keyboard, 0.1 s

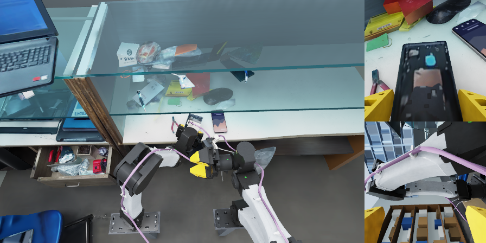R 20 716 277, -100 0 -6, 0 100 -3, 92. L 19 905 533, 21 47 86, 93 19 -33, 70. Camera 956, -2 84 54, 100 3 0

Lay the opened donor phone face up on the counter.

L> d6 f3 w6 q3 l2 x5
